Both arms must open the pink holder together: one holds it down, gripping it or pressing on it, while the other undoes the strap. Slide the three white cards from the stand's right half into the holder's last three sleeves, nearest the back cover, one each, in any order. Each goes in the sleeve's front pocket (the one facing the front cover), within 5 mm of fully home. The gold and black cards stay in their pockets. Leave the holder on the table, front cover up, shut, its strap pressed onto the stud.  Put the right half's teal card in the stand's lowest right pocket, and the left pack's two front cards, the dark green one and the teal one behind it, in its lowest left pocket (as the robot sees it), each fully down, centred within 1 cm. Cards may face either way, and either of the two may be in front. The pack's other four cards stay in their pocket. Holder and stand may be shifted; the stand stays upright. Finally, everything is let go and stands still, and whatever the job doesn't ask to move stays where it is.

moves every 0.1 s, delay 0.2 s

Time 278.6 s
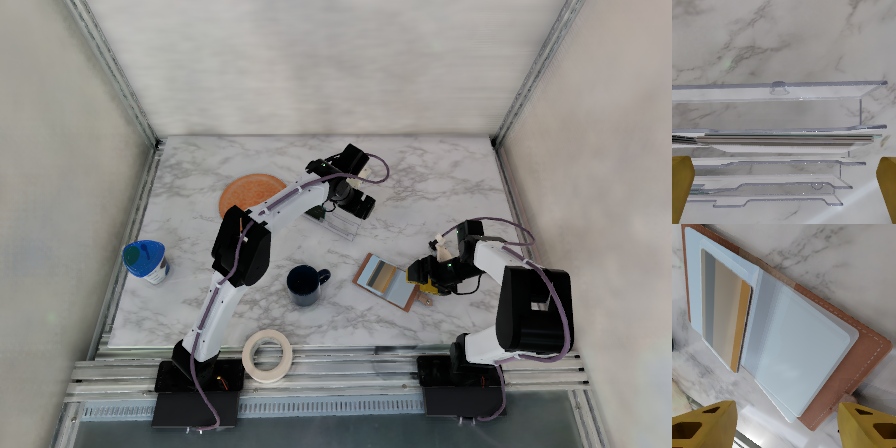C559 R557730344439579502579561490050 L516716402522590537585501447092

R504490504506493505500
R503490504506494505500
R504490505505495505500
R503490506505496504500
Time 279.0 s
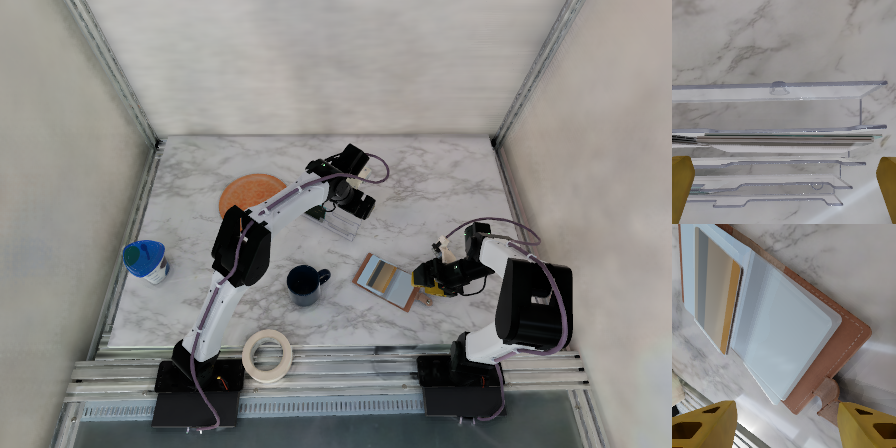C559 R560730343438578499578562495050 L516716402522590537585501447092

R501490507505497504500
R498490508504497504500
R497490508504498503500
R497490509504499503500
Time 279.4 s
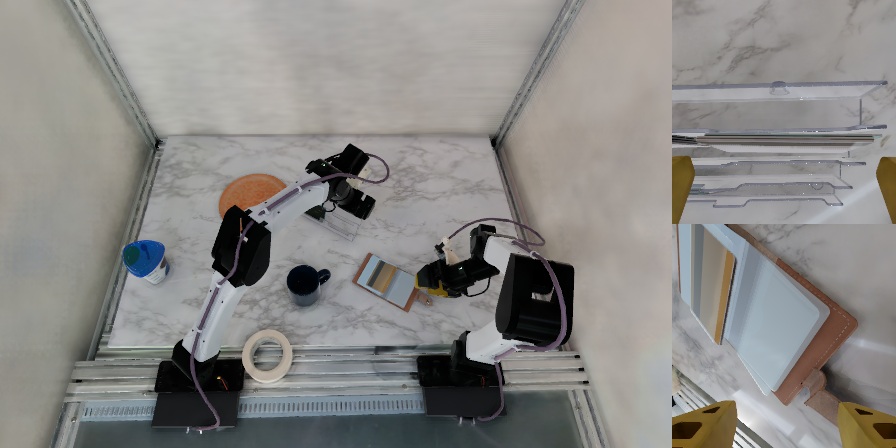C559 R561730342437577498577563498050 L516716402522590537585501447092

R497490509504500503500
R497490510504500503500
R497492509503500503500
R498494506503500502500
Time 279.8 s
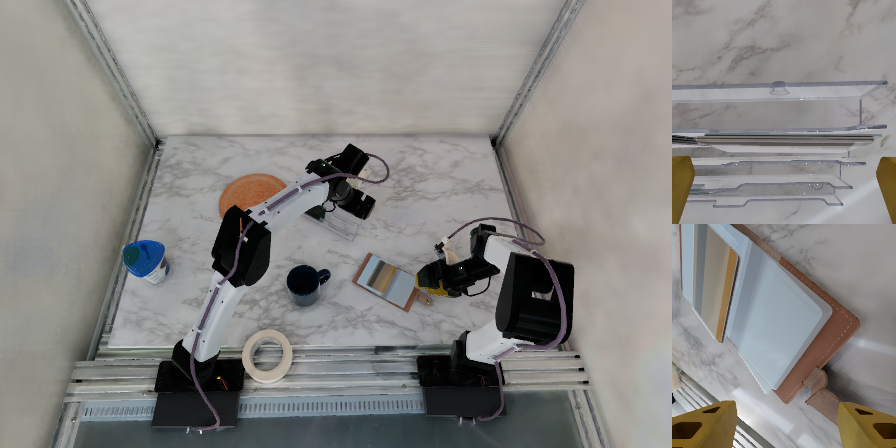C559 R561729343436577498577564499050 L516716402522590537585501447092

R498497502
hold
hold
hold
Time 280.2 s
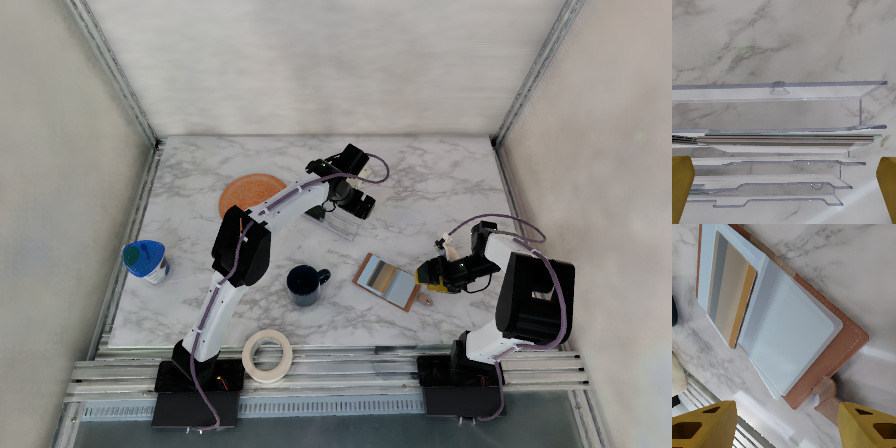C559 R560728344434576500576566500050 L516716402522590537585501447092

hold
L501501501
L502502503
L503502503
L502503503
L501502501
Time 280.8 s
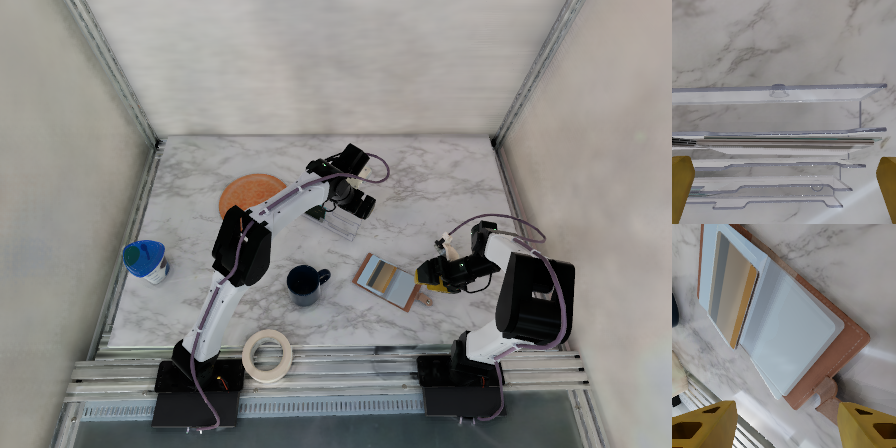C559 R560728344434575500575566500050 L516716402523590537585501447092

hold
hold
hold
L500502500
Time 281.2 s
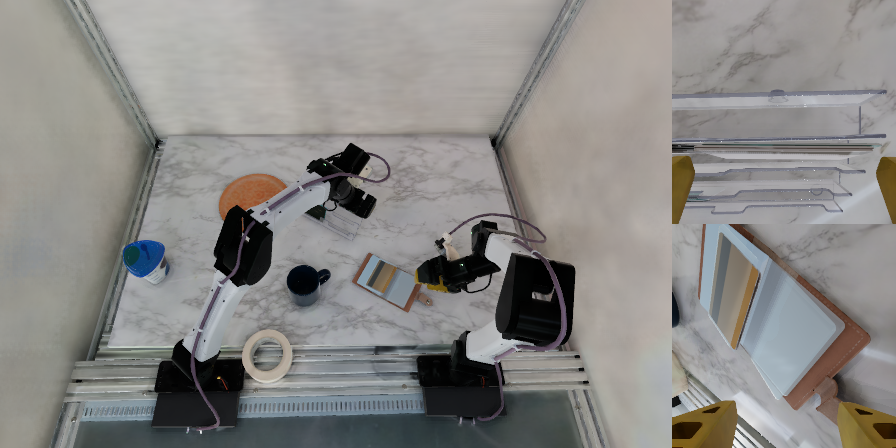C559 R560728344434575501575566501050 L517717403523590537585501447092

hold
hold
hold
hold
hold
hold
L499501500
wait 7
L500500501
hold
hold
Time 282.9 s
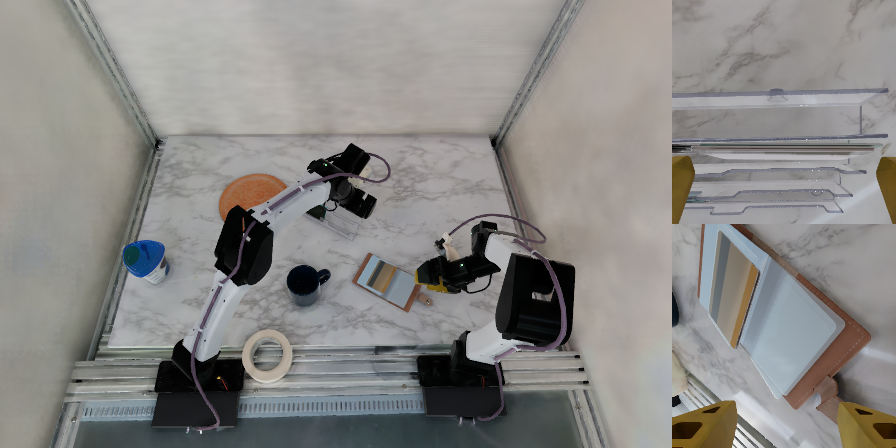C559 R560728344434575500575566501050 L517717403523590537585501447092

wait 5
L498498498
L496496496
L497496496
L496497497
L495497498
L495497497
L496497497
L497497497
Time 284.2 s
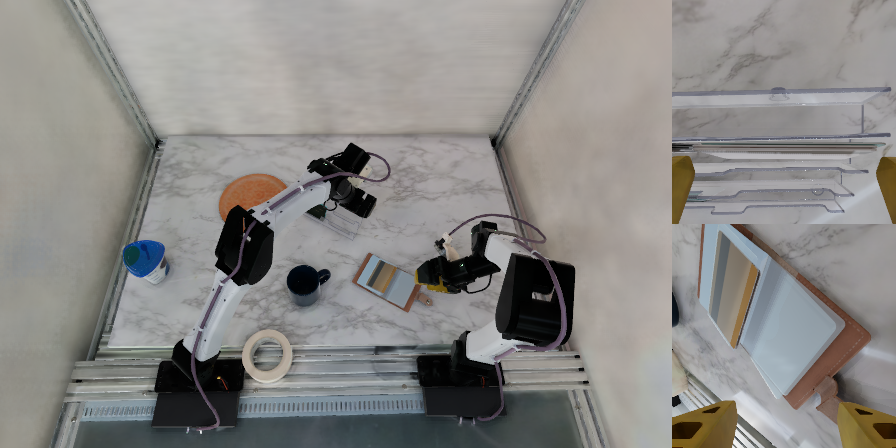C559 R560728344434575500575566501050 L516717404523590537585501447092

L496497497
L497497497
L497497497
L499493498
L500492498
L500492499
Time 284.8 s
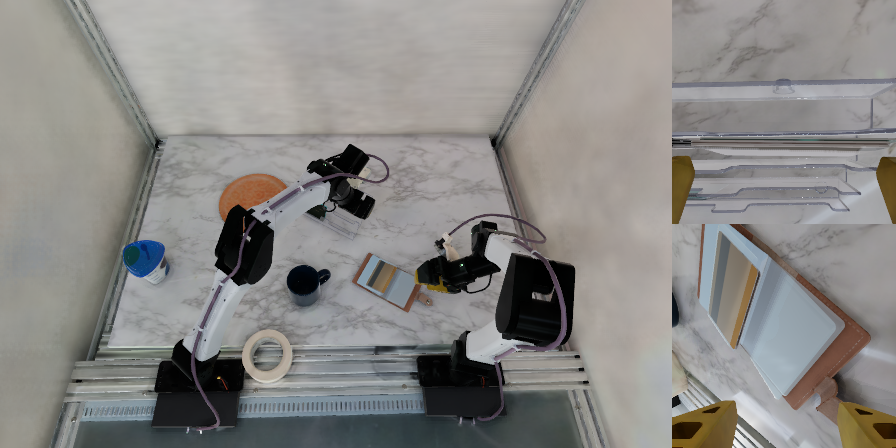C559 R560728344434575501575566501050 L516719403522591536585501447092

L500492500
L501492501
L502492501
L502493501
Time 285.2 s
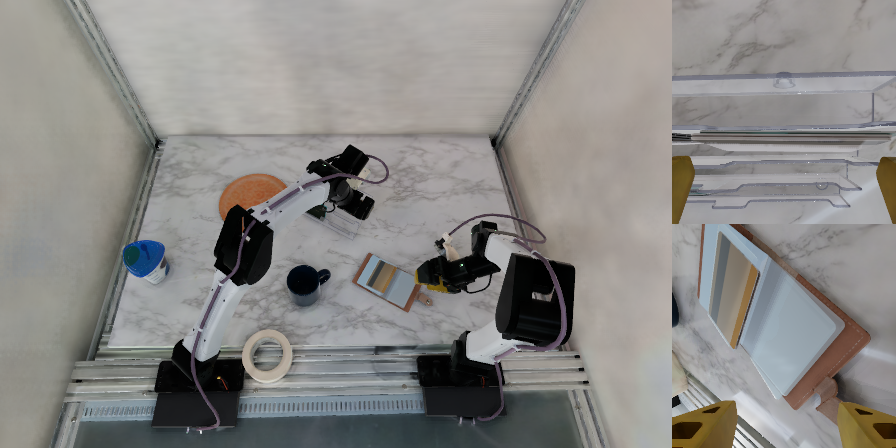C559 R560728344434575501575566501050 L515719402521591536585501447092

L501495501
L501497501
L501499501
hold
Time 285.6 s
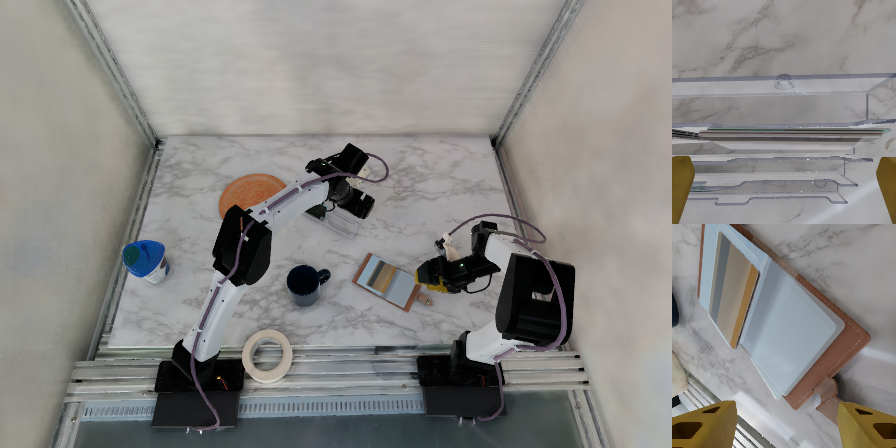C559 R560728344434575501575566501050 L515717402522590537585501447092

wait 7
L502499502
L504499504
L505499505
L505500506
L503505503
L501511500497501502500
L500514499496501503500
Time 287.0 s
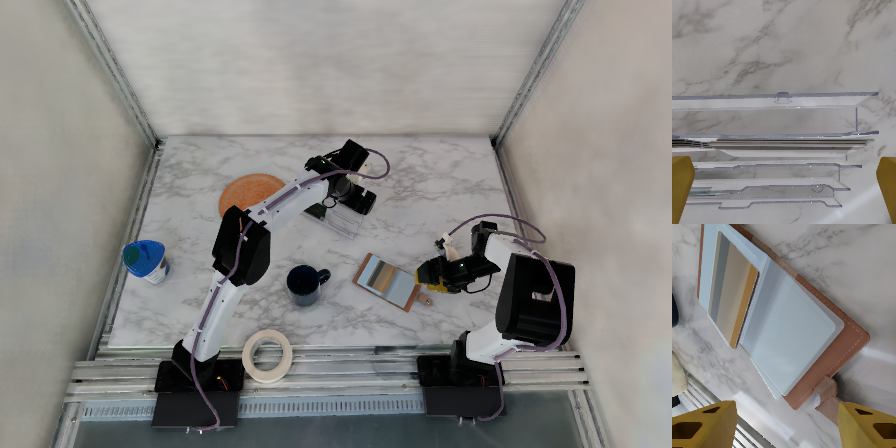C559 R560728344434576500576566501050 L516713404524589539585500447092

L500514499496500503500
L499516498496500503500
L498521497495500503500
L498523496495500504500
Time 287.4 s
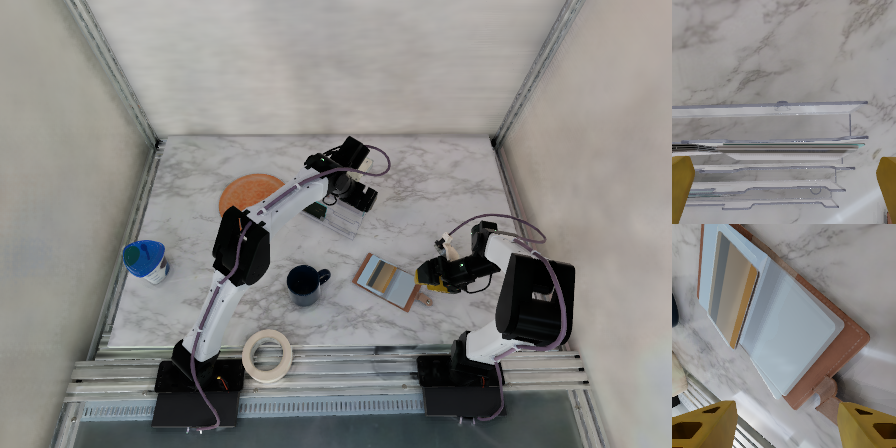C559 R560728344434576500576566501050 L517711405525588541585500447092

L498517497496500503500
L499506499
L500498500
L502493502
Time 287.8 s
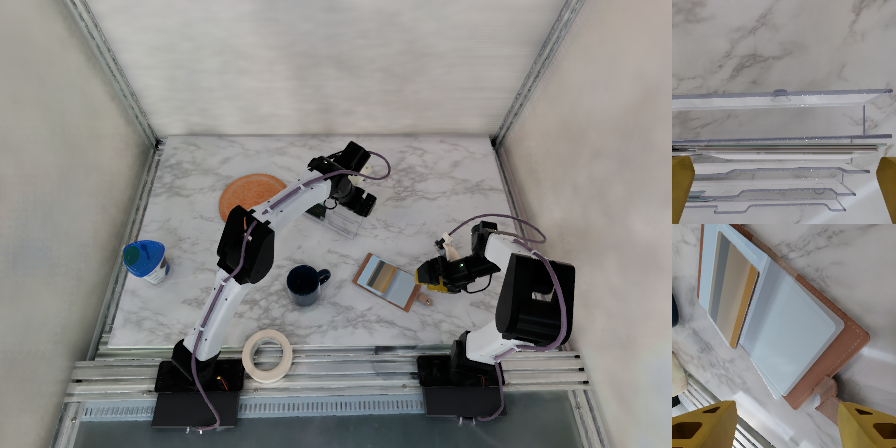C559 R560728344434576500576566501050 L516718404521591535584501446092

L502494502
L501495502
L501498500
hold
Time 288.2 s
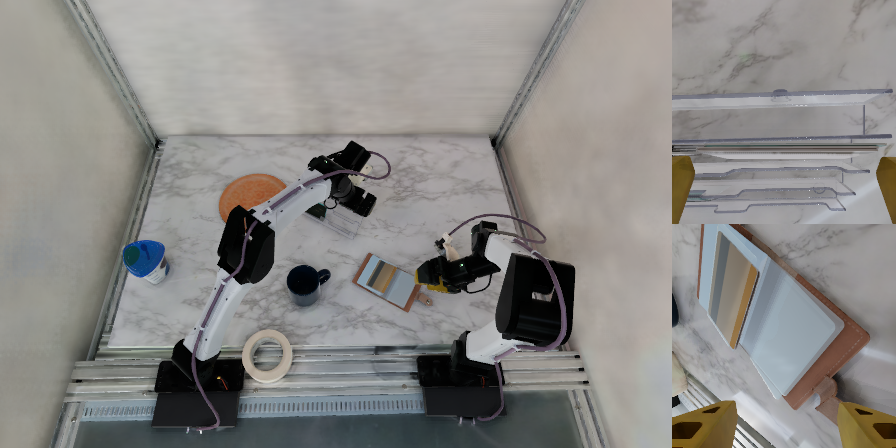C559 R560728344434576500576566501050 L517717404522591536584501446092

hold
hold
L501500500
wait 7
L501500501
hold
hold
hold
hold
hold
hold
L501501501
L501502501
L501502501
L501502501
L501501501
L501502501
L501502501
L501502501
L501502501
L500502501
hold
hold
L500502500
L500502500
L500502499
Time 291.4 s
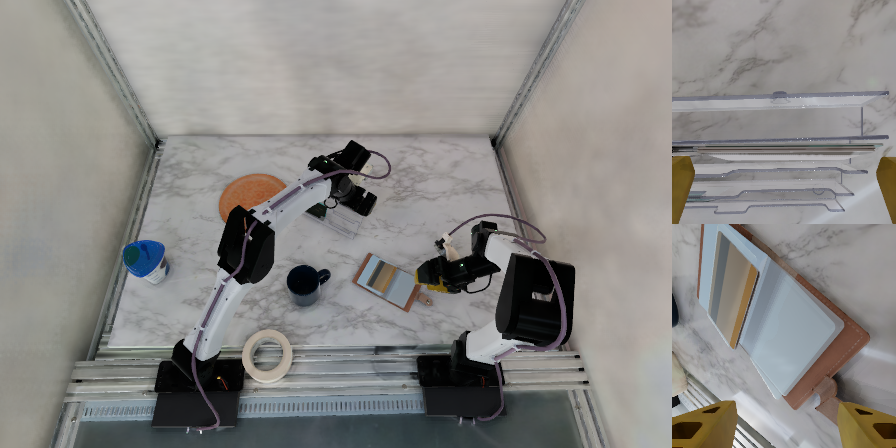C559 R560728344434576501576566501050 L517716404522590537584501446092

L499502499
hold
L499502499
hold
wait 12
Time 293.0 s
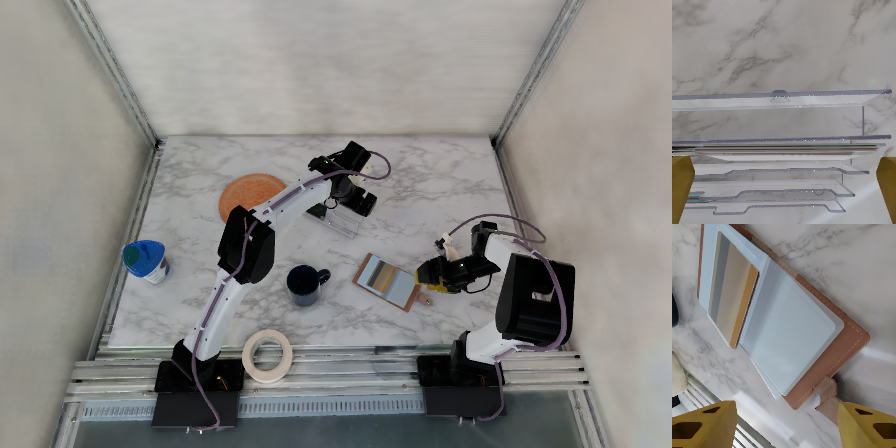C559 R560728344434576501576566501050 L517717404522590536585501447092

L500499500
L500500500500498500500
hold
hold
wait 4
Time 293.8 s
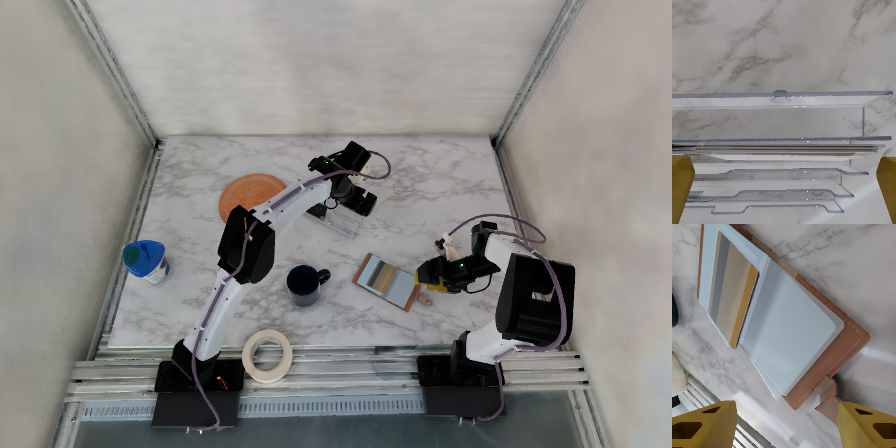C559 R560728344434576501576566501050 L517717404522590536585500448092

L500499501500500500495
L499499501500500500495
L500499501501500500495
L500497500501500500495
L500497500501500500495
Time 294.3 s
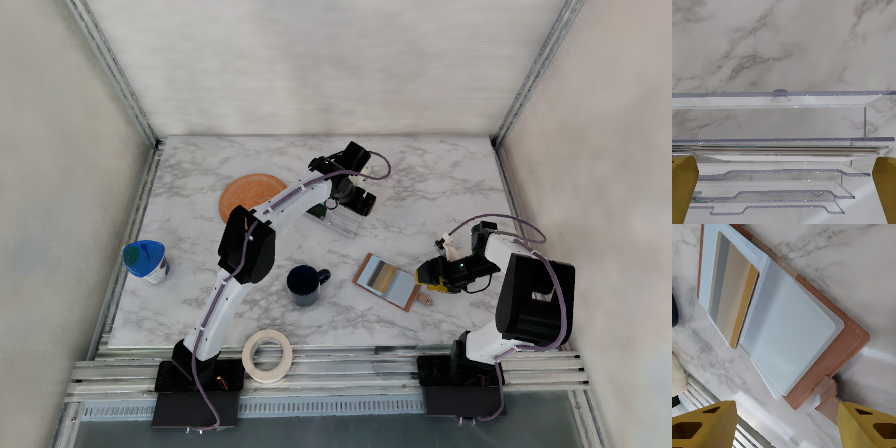C559 R560728344434576501576566501050 L517718404522591536585500448087

L499497501
L499497501
L500497501
L500497501
L500498501
L499498501
L499498501
L500498501
L500498501
L500496501
L500494502
L500492502
L501491502502500499500
L501490502503500498500
L500489501505500497500
L500488501506500497500
L499487500506500497500
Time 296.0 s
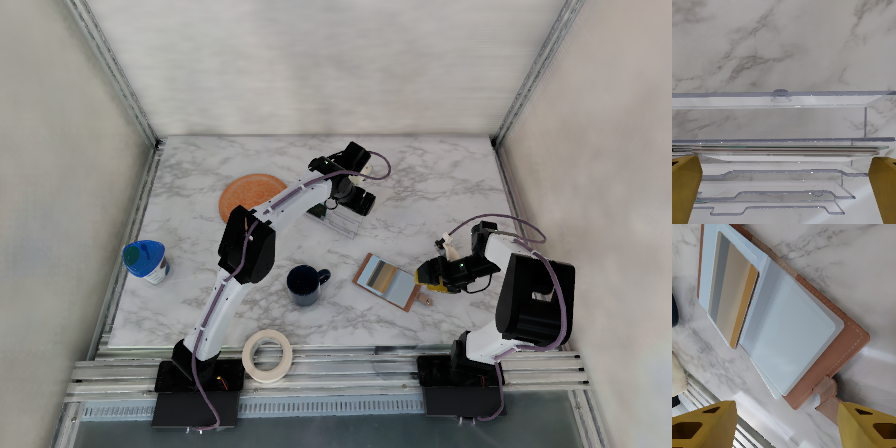C559 R560728344434576501576566501050 L517718405523590537585500448084

L499487501504500498500
L499487501503500498500
L499488500
L500488500
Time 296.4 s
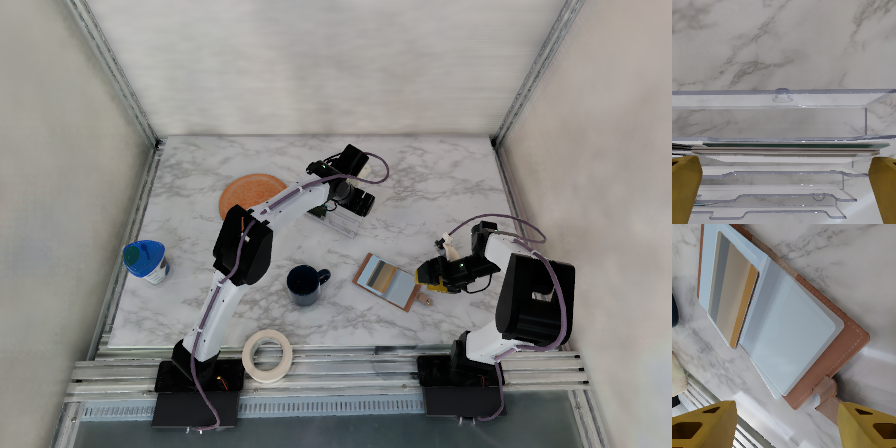C559 R560728344434576501576565501050 L517718405524589540586500448084

L500488499
L500488499
L499488500
L500489500
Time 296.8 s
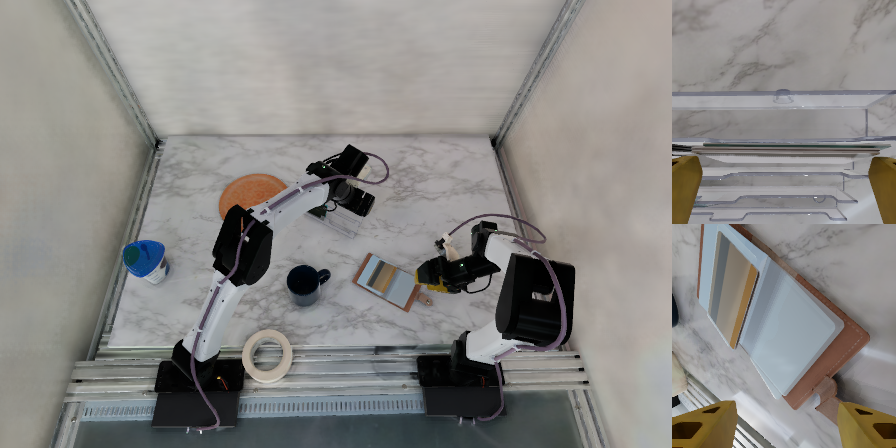C559 R560728344434576501576565501050 L517717405524588540586500448084

L500491500
L501495499
hold
hold
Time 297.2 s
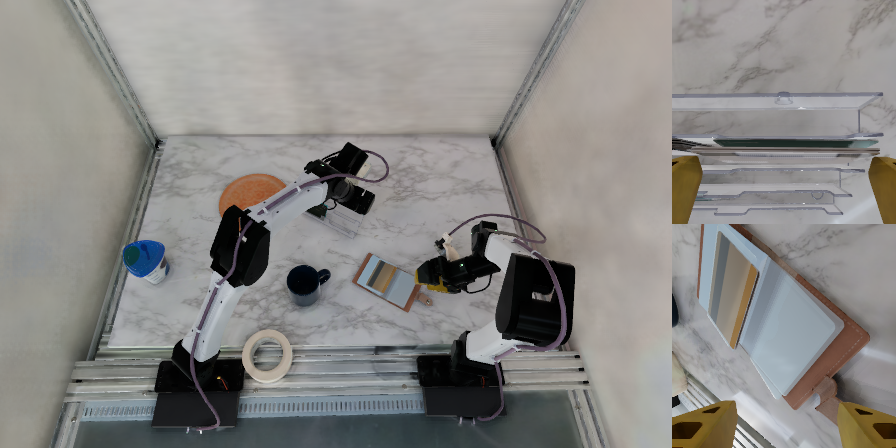C559 R560728344434576501576565501050 L517715405525587542586500448084

hold
L500503500499500501500
L499504500498500502500
L499506499496500503500
L500507500495500503500
L501511500495500503500
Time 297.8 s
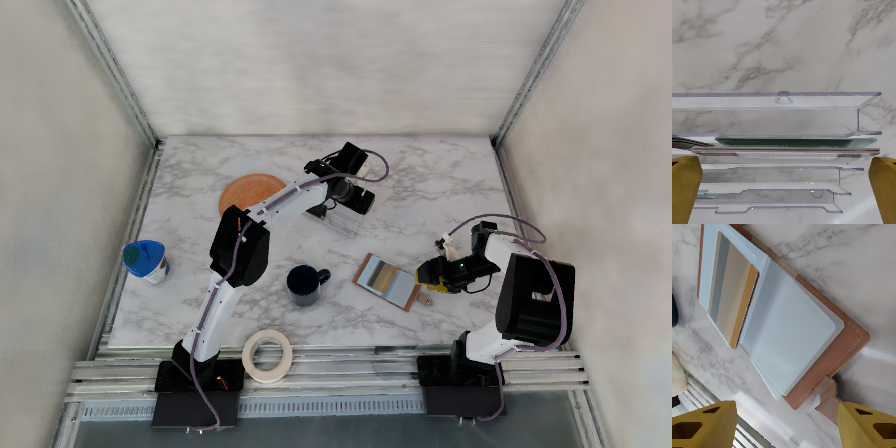C559 R560728344434576501576565501050 L516714404525588541586500448084

L500521499493500505500
L498530496492501506500
L498532497492501505500
L498531496493501505500
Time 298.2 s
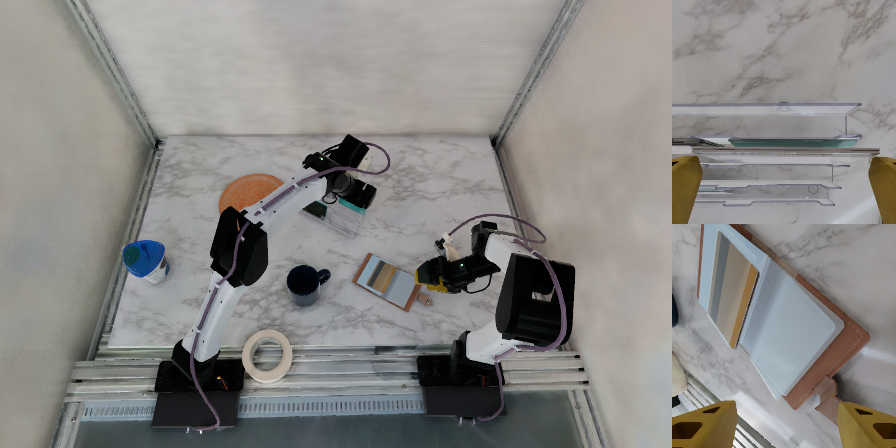C559 R560728344435576501576565501050 L517709406526587542586500448084

L500529497494501504500
L501529497494501504500
L501526498495501503500
L500522497495501503500
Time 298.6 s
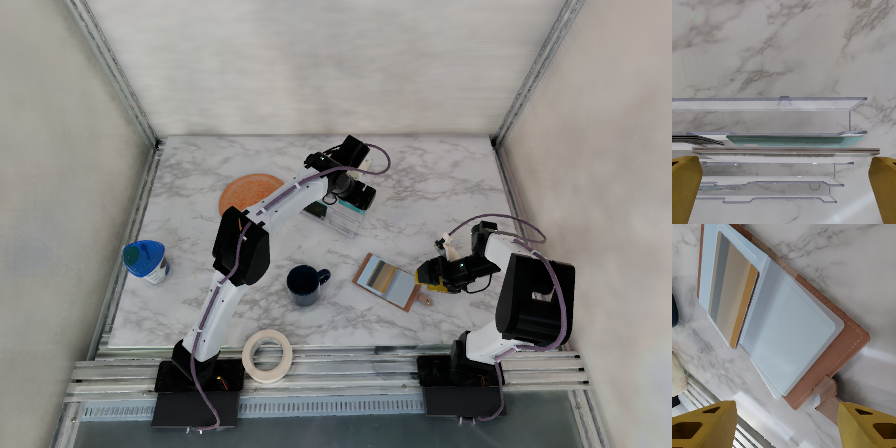C559 R560728344435576501576565501050 L517711405524588540586500448084

L500512497497500501500
hold
L502495500
L501495501
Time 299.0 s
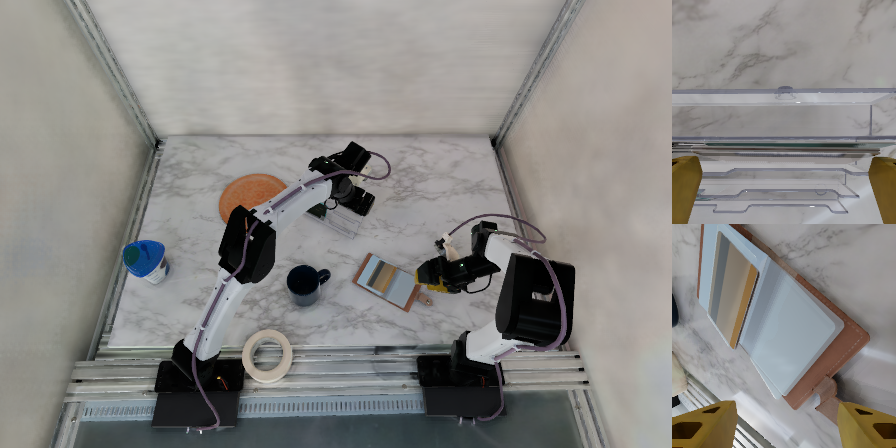C559 R560728344435576501576565501050 L516718404521591536585501448084

L501495501
L501495501
L501495500
L501495500
L501495500
L501496501
L501496501
L501495501
L501496501
L501496501
L500496501
L500496501
L501496501
L501496500
L501496500
L500496501
L500497501501500500507
L500497501501500500507
L500497500501501500505
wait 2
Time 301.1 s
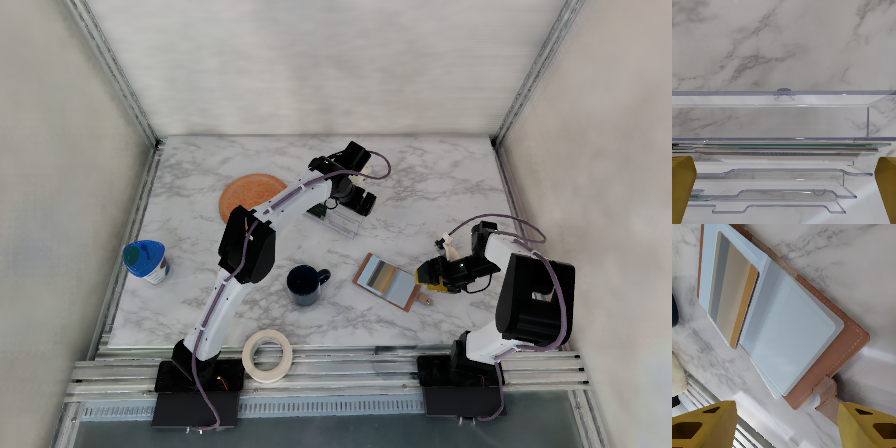C559 R560728344435576501576565501050 L517717405522590537586501448091

L499502499
L499504499
L499504499
L500503500
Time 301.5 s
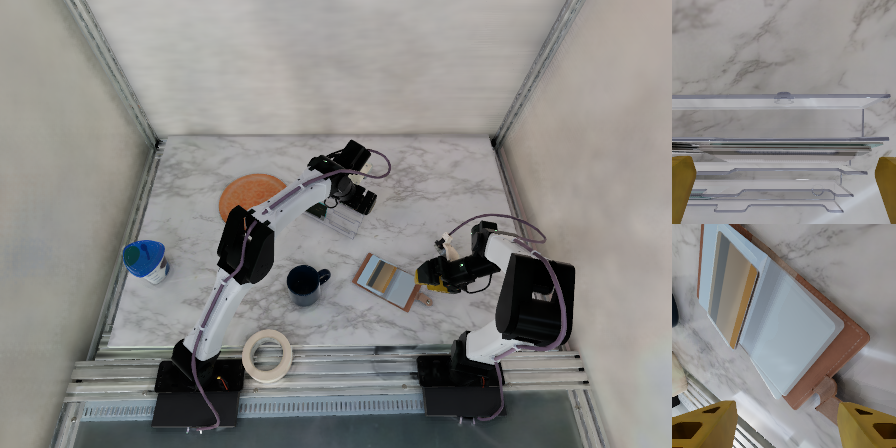C559 R560728344435576501576565501050 L517716405522590537586501448091

L500503500
L499503500
L500503500
L500503500
L500502499
L500502500
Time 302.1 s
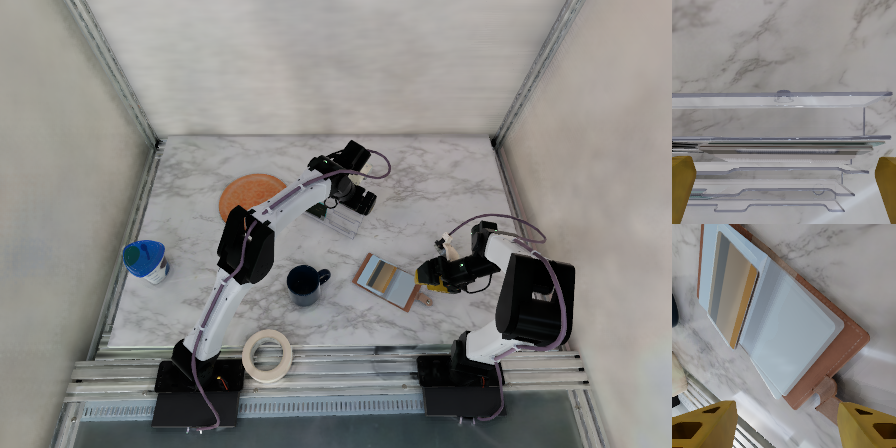C559 R560728344435576501576565501050 L517716405522590537585501448091

L500502500
L500502500
L500502500
L500502500
hold
L500502500
hold
L500502500
hold
L500502500
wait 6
L500502500
L500503500
L500503500
L500503500
L500503500
L500503500
L500503500
L500503500
L500503500
L500503500
L500503500
L500503500
L500503500
L500503500
L500503500
L500503500
hold
hold
hold
L500501500500499500500
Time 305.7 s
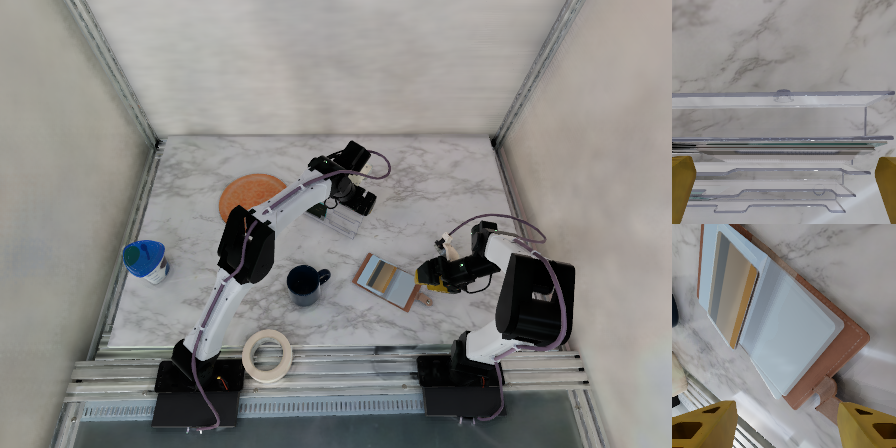C559 R560728344435576501576565501050 L517717405522590537585501448091

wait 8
L500501500499499500495
L500501500499499500495
L500500500500499500495
L501497500500500500495
L500495500
L500495501
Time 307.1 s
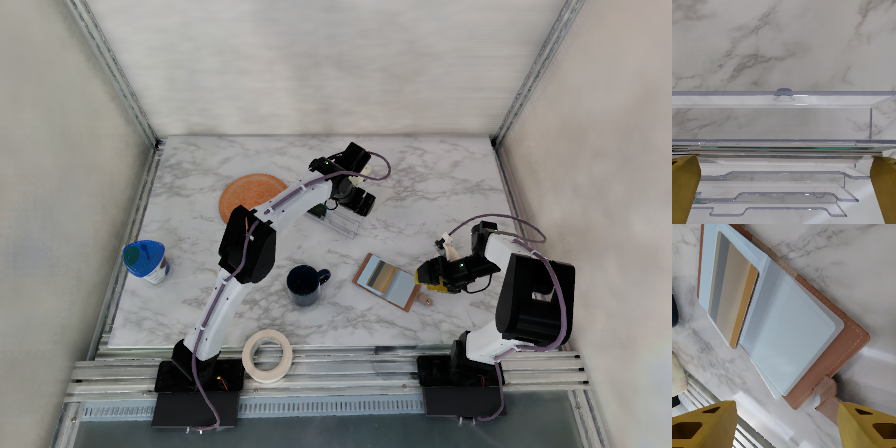C559 R560728344435576501576565501050 L517718405521591536586501449085

L500495501
L501495500
L501493501
L501493501
L500494501501500500500
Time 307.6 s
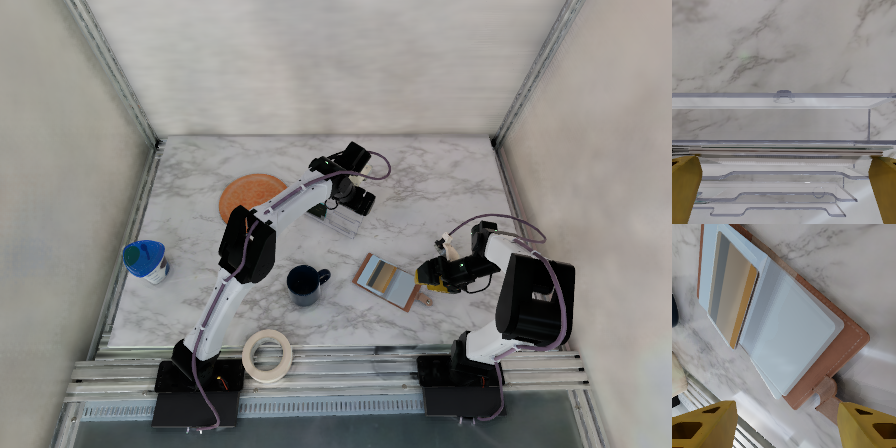C559 R560728344435576501576565501050 L517718405522590537586500449084

L499498499501500500500
L498500498501500499500
L498499498503500499500
L498496499504500497500
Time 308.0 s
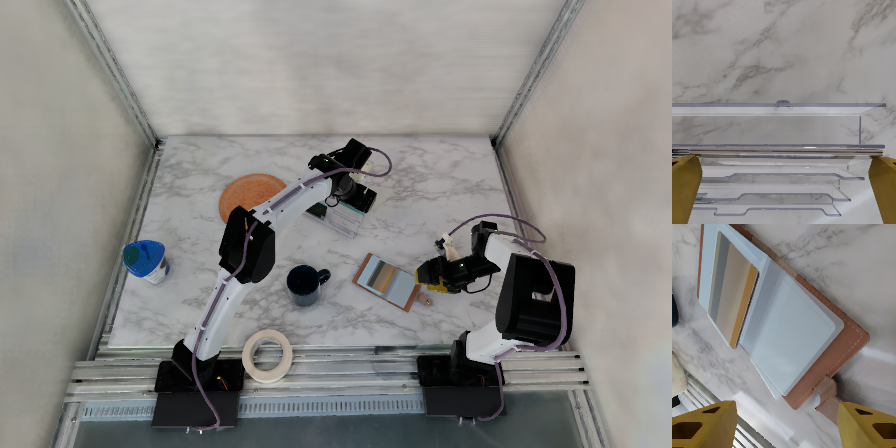C559 R560728344435576501576565501050 L517716405522590538586500449084

L500486501507500495500
L500485501506500496500
L501485501505500497500
L500485501504500498500
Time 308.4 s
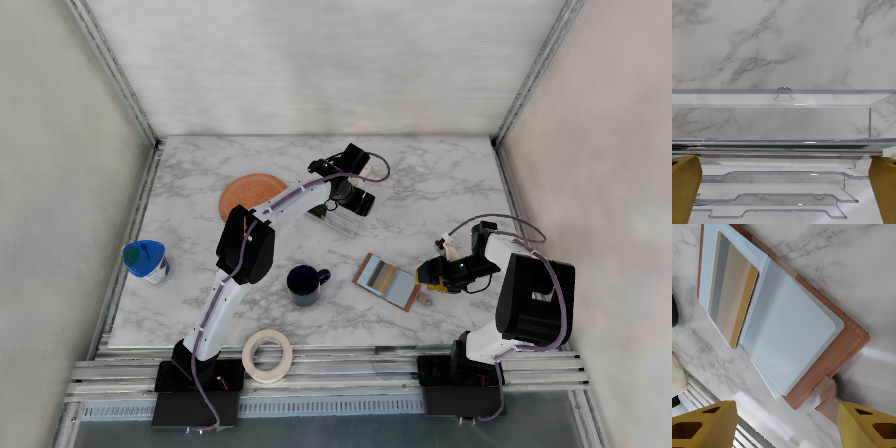C559 R560728344435576501576565501050 L517718405523589539586500449084

L500486501504500498500
L500485501504500498500
L500486501504500498500
L501486502504500498500
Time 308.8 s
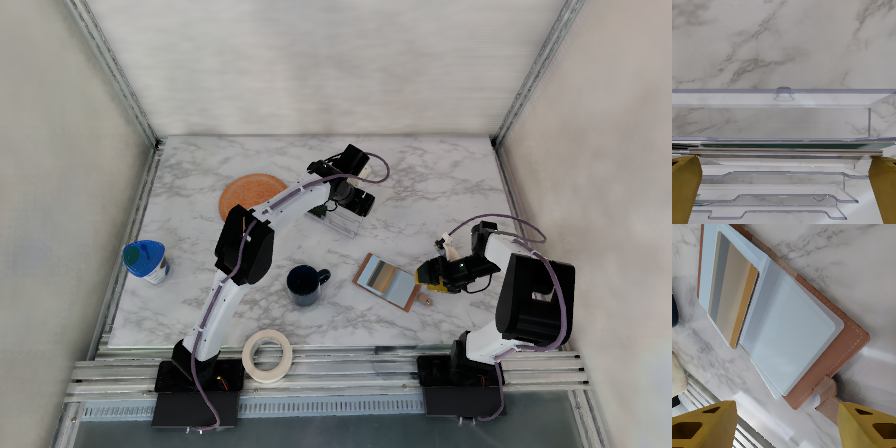C559 R560728344435576501576565501050 L517718405523589539586500449084

L501487502503500498500
L501489503503500499500
L501494501
hold
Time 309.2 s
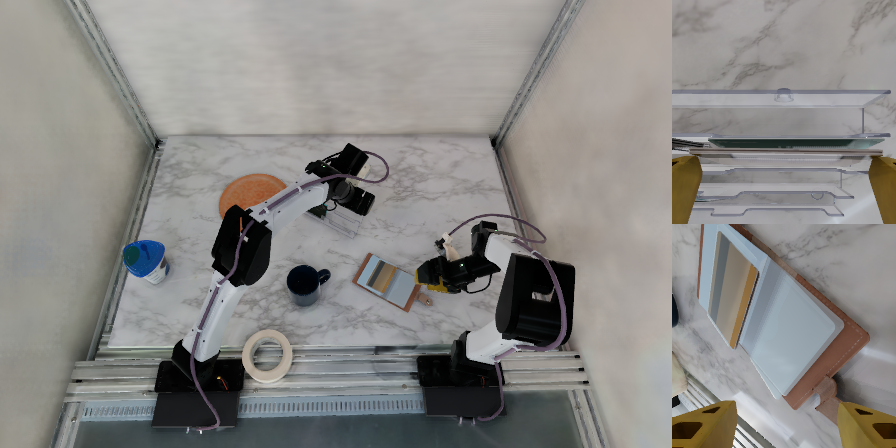C559 R560728344435576501576565501050 L517715405525588541586500449084

hold
hold
hold
L500502500
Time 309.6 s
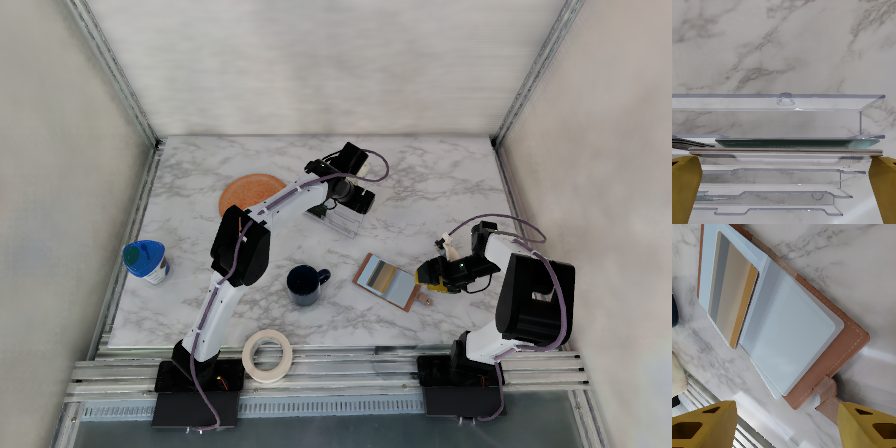C559 R560728344435576501576565501050 L517715405525587542586500449084

L500503500498500501500
L499504500497500502500
L499505500497500502500
L499509499495500503500
L497517496493500504500
L496521496492500505500
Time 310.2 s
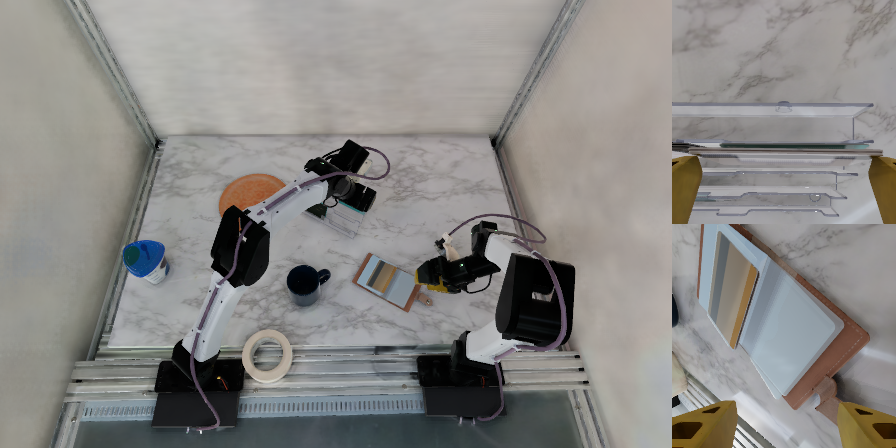C559 R560728344435576501576565501050 L517712406526586543586500449084

L496529495491500506500
L496532494491500506500
L496534494491500506500
L496533494492500506500
